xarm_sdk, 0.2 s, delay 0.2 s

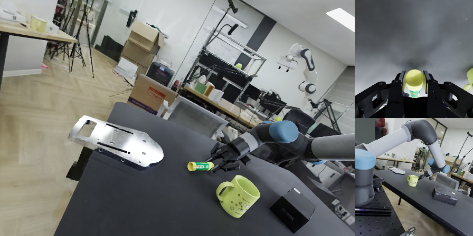R 619 299 31, -46 50 -74, -73 -68 0, 29. Camera 6 495 339, 94 2 -33, 18 -86 48
arm.set_servo_cartesian([619.0, 299.1, 30.9, -179.9, 42.7, -46.9])
arm.set_gripper_position(287)

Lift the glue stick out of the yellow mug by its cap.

arm.set_servo_cartesian([618.2, 298.9, 24.9, -180.0, 42.7, -47.0])
arm.set_gripper_position(0)
